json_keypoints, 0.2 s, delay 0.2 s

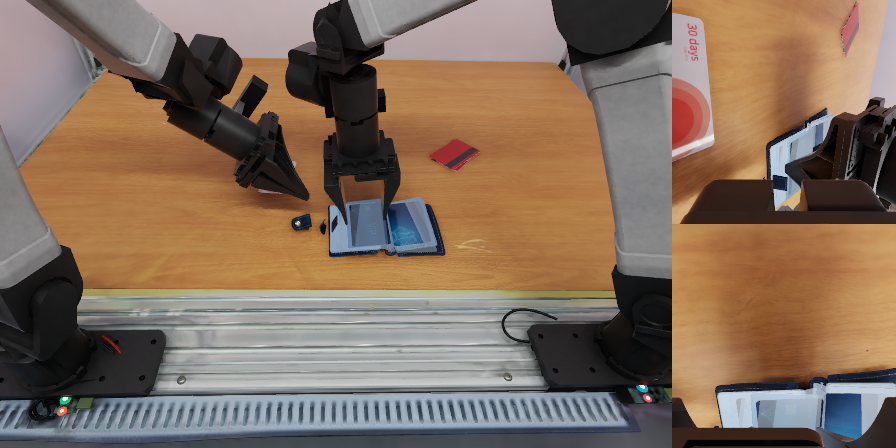R 215 -31 23, -2 -13 -99, -1 -99 13, 52. L 226 60 55, -1 -80 -60, 2 -60 80, 0. Camera -196 31 425, 70 -3 -71, -3 -100 2
{"right": {"points": [217.6, -15.5, 141.9, 215.6, 4.3, 18.2, 214.7, -67.0, 27.7]}, "left": {"points": [227.5, 155.7, 127.1, 226.3, 53.7, 63.1, 226.0, 65.7, 47.1]}}

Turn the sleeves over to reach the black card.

{"right": {"points": [214.3, -20.2, 140.1, 213.1, -0.1, 17.2, 212.5, -66.1, 24.3]}, "left": {"points": [227.5, 155.7, 127.0, 226.2, 53.7, 63.1, 225.9, 65.7, 47.1]}}
